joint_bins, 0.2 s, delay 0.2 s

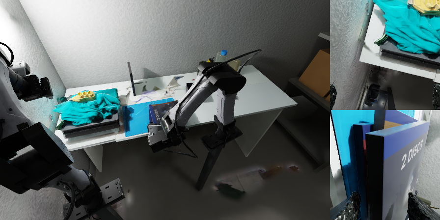R joints 83 106 52 -49 58 14, 172 -85 57, 83 -23 -51, 49 -11 86, 47. L joints 12 77 99 -84 6 10, 275 357 314, 48 1 -88, 1 -100 -1, 94. Camera -275 158 669, 62 -33 -72, -47 -88 0

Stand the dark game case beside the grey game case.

127 117 133 116 128 123 76 128 128 128 128 128 128 255
